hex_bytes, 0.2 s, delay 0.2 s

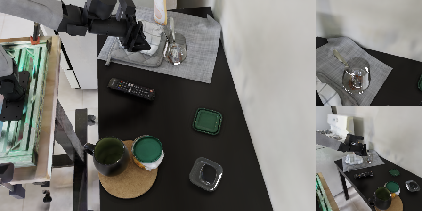R -44 715 661, 87 43 25, 33 -12 -94, 50. Camera 880, 0 86 51, 100 0 0

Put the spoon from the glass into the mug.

8257DA7FF83E8657914EE
